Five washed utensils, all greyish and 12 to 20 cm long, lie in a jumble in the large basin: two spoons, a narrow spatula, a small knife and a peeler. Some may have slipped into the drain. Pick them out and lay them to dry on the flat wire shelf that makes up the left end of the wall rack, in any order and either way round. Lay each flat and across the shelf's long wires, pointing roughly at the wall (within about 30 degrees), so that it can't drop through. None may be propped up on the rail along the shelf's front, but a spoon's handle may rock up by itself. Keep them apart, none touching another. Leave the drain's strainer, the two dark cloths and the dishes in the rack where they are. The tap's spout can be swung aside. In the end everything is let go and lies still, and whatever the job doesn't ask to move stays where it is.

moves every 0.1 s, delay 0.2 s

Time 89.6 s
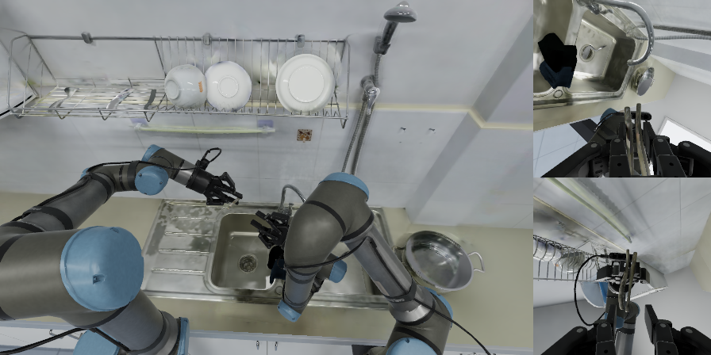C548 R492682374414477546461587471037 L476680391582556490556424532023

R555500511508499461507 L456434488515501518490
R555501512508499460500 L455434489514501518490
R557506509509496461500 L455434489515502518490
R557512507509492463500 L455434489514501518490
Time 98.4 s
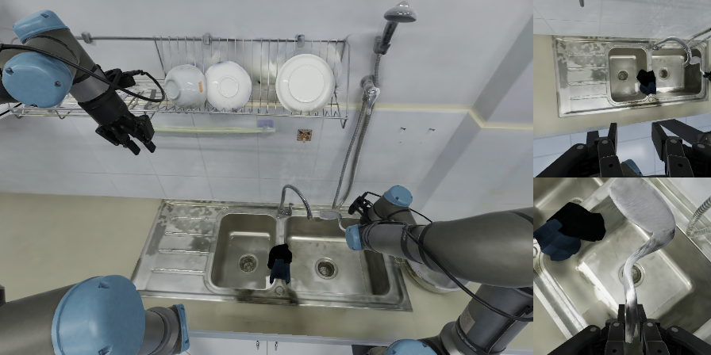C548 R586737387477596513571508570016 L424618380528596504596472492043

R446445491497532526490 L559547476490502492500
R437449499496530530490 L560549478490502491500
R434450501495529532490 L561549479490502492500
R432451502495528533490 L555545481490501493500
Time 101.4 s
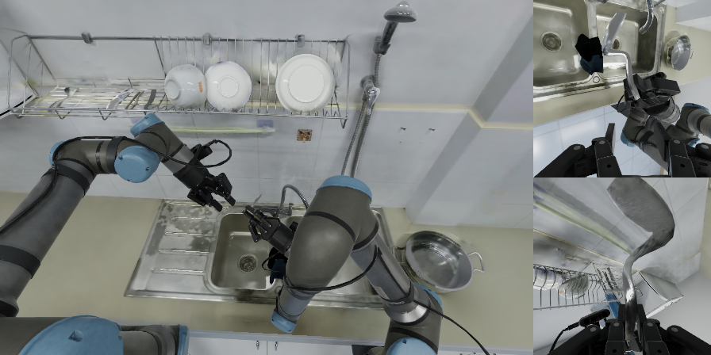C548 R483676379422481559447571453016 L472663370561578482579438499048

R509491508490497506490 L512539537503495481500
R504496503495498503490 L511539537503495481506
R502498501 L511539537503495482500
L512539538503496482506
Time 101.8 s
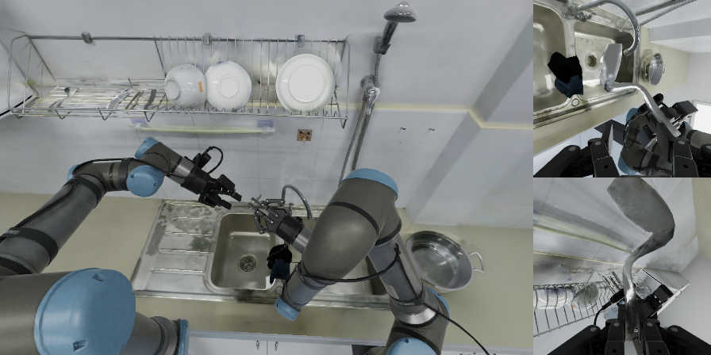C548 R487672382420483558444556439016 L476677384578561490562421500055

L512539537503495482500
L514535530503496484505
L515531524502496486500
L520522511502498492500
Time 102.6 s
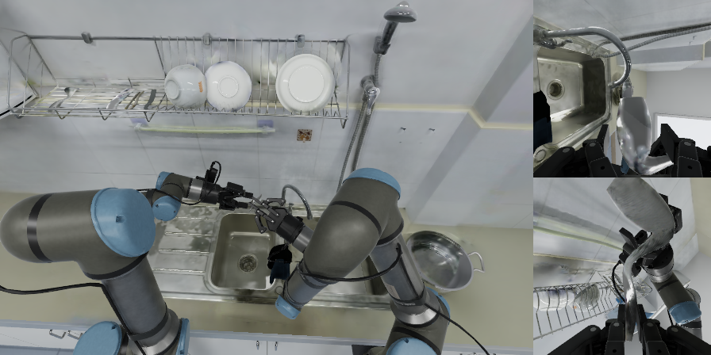C548 R488671382420483558444555438016 L488698401594533500533406498062

L508503498
L503502499500500500460
L501501500500500500460
L499501500500500500460
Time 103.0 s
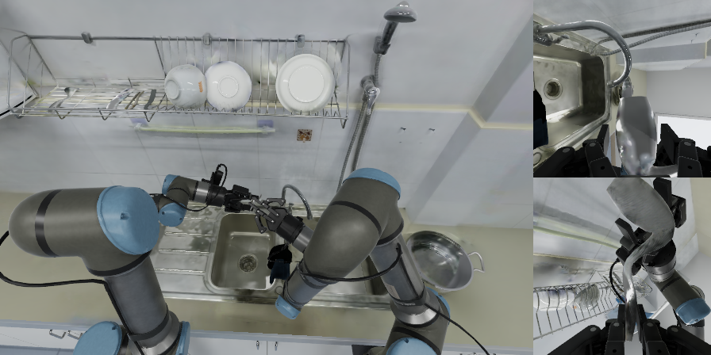C548 R488671382420483558444555438016 L492700400594533500533406498061

L499501500500500500460
L499501500500500500460
L499501500500500500460
hold
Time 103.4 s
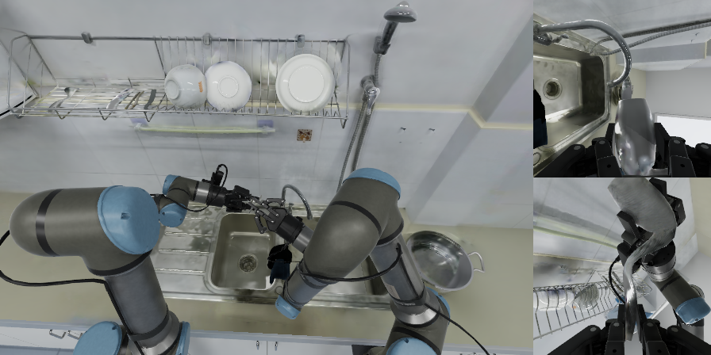C548 R487671382420483558444555438016 L492700400594533500533406498048

hold
hold
hold
R501500501500501500516
R501500501500501500516
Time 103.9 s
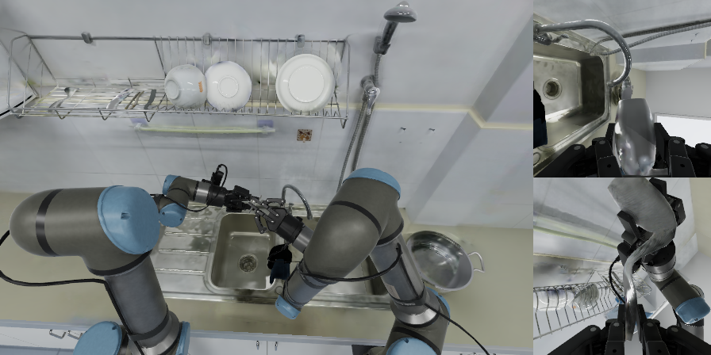C548 R487671382420483557444555438016 L492700400594533500533406498048

R501500501500501500516
R501500500500500500509 L500501500500500500460
R504501497 L496499503500500500460
R507502495 L492497505500500501460
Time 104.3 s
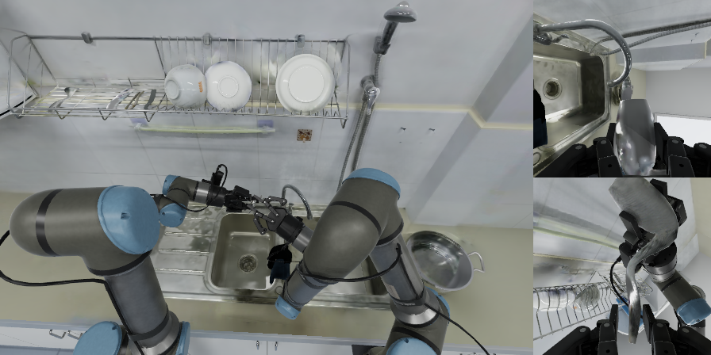C548 R488671383420483558443555438032 L492700400594533500533406498046

R516503491 L480488507501500502490
R522504489 L472479506503499504490
R533506488500500500509 L459465502506499507490
R539506490500500500509 L454457497508499510490
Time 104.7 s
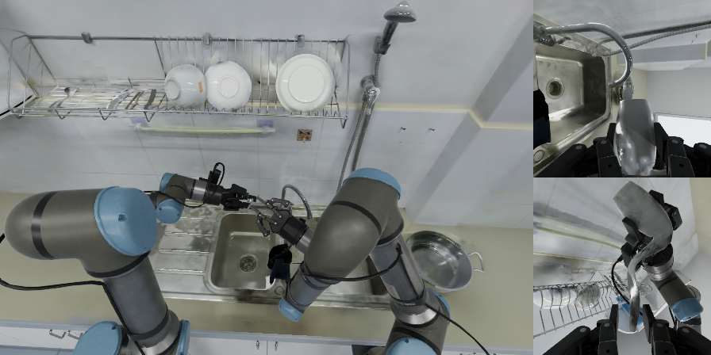C548 R491672380420483558443555438032 L488698401594534500534406498046

R545506495500500500519 L449448491510499512490
R545505498500500500511 L448446487511499513490
R541504500500500500517 L447444485511499514490
R536504499500500500508 L447444486511499515490
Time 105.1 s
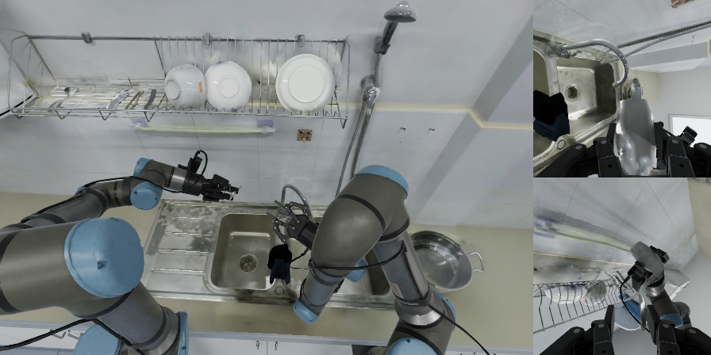C548 R504673377420482558443555438041 L473685399590544504544411492046

R525503500499500500510 L448443486511498515490
R517503500 L448443485511498514490
R507501500 L447443485511499514490
R503500500 L447444485510499514490
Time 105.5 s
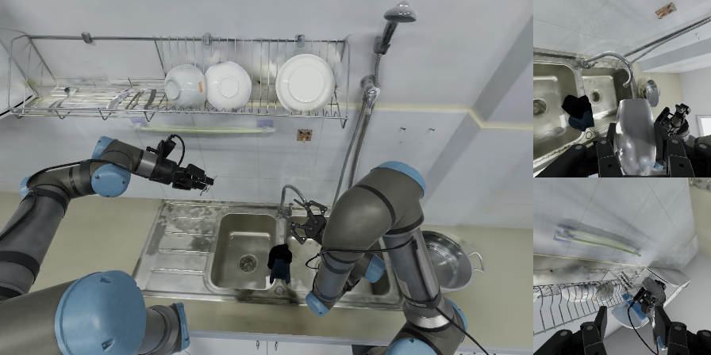C548 R518674378420482558443554438060 L452662392579560514562424480046

L446444487510499514490
L446445487510499514490
L443448493510500514490
L441451496509500514490
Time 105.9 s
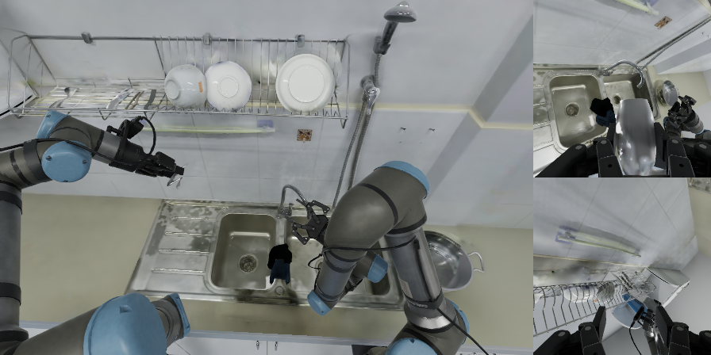C548 R519674378420483558443554438062 L433642386567571523574439473046

L437455504508500514490
L435457507507500514490
L433459511506501514490
L433459511506501514490
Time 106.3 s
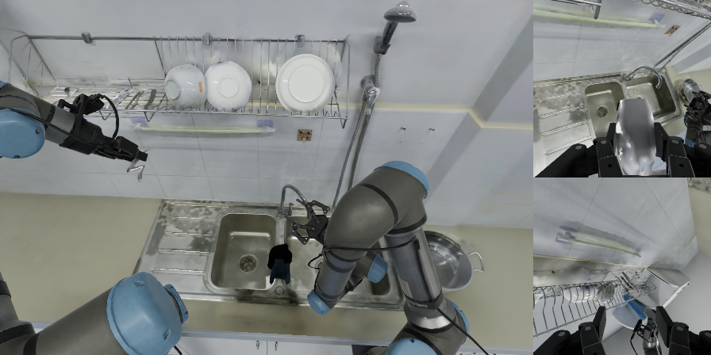C548 R519674378420483558443554438062 L411624385553579531584457467046

L433460512506501514490
L433459511506501514490
L436462515505501513490
L439464518505501513490
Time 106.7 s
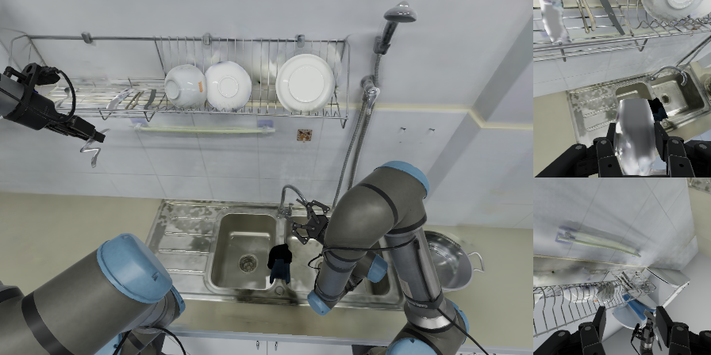C548 R519674378420483558443554438062 L387609388538585536590475464046

L450473532504500511490
L458480543504500509490
L473492560502501507490
L480497569502501506490
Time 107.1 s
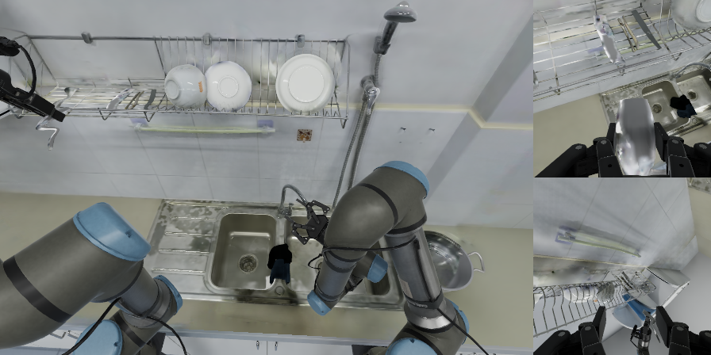C548 R519674378420483558443554438062 L366597396525588541592491462046

L486501576501501505490
L485502576502500504490
L486503575501500504490
L486503575502500505490
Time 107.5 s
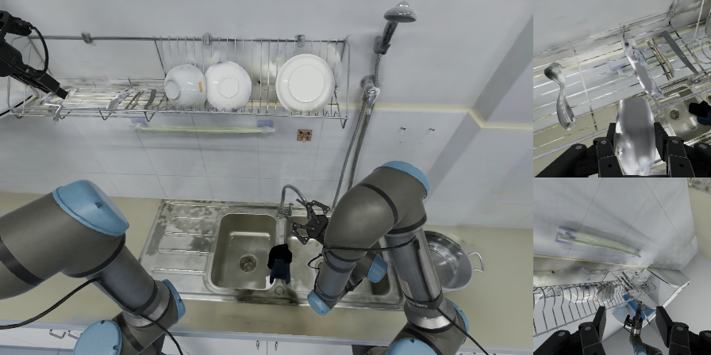C548 R519674378420483558443554438062 L357596421519589542592499461046

L488507569501500504490
L489511564501501503490
L493517550
L495521541
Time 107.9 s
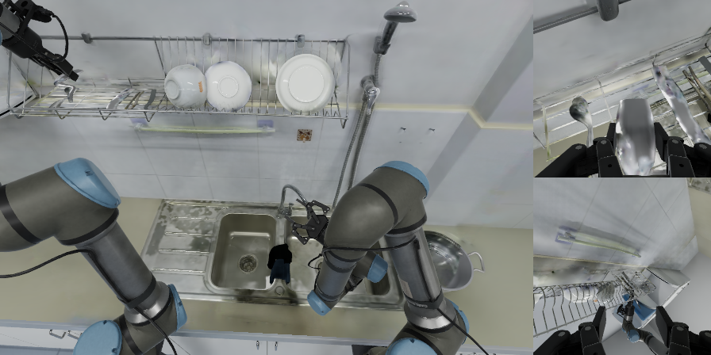C548 R519674378420483558443554438062 L352598447515589544592504461046

L497523525
L498522517
L499516507
L500510503
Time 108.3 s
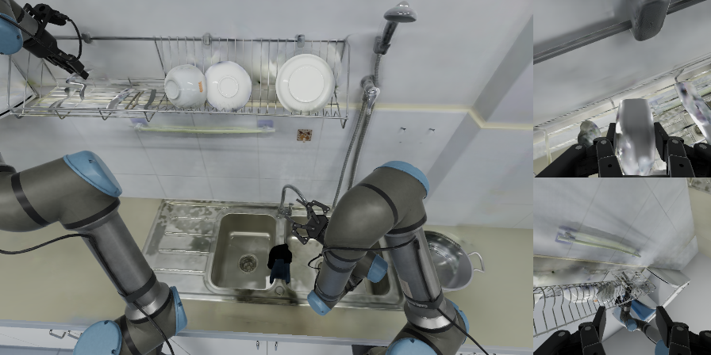C548 R519674378420483558443554438062 L349606461514589543592505460046

L500503500
hold
hold
hold
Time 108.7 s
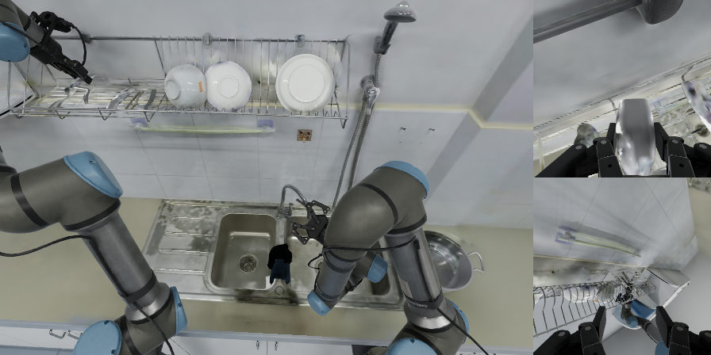C548 R519674378420483558443554438062 L349610462514589543592505460046

L500501499
L500504499500499501490
L500512499
L500517499
L500519499
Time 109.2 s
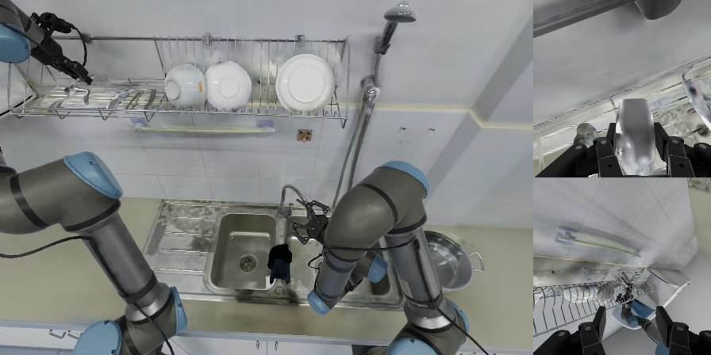C548 R519674378420483558443554438062 L349611462514589543592505461046

L500518499
L500513500
L500511500
L499506500
